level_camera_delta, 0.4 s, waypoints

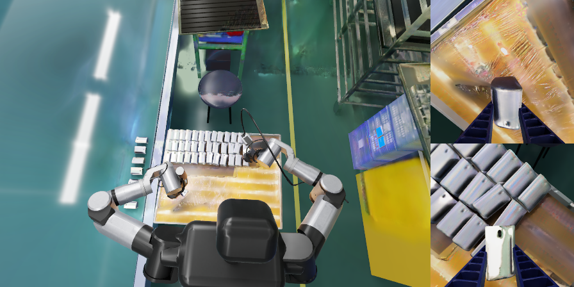R 176 1235 389, -24 92 32, 79 0 61, 34. L -184 1235 189, 0 100 0, 58 0 81, 34. Camera 1319, -1 94 34, 100 1 0

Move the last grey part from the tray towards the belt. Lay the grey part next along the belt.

R481500484500494500493 L480501492500496499493
